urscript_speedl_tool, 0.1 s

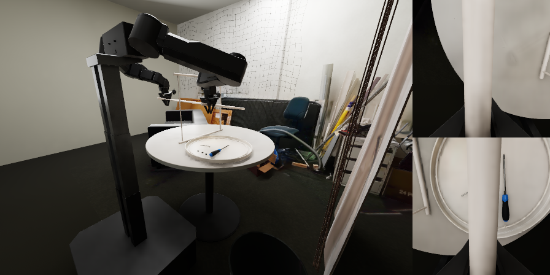R 21 155 993, 5 99 9, 75 3 -66, 18. L -322 146 1314, 6 99 8, 75 1 -67, 16. Camera 409, 0 31 95, 100 0 0

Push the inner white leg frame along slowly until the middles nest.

speedl(in_tool([-0.009, 0.013, 0.013, -0.02, -0.03, -0.06]), a=5) # right
rq_move(211) # right
speedl(in_tool([-0.009, 0.004, 0.025, 0.00, 0.00, 0.00]), a=5) # left
rq_move(212) # left
